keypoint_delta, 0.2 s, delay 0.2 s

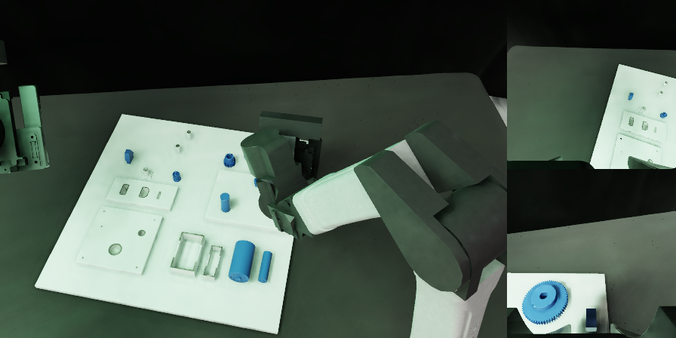R 67 684 543, 18 42 89, 98 -2 -19, 45. L -318 506 417, -10 69 71, 99 0 14, 74. Camera 717, 0 78 63, 100 0 0

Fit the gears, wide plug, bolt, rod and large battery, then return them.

R502506505502497500494499501 L500500500504500501496500499
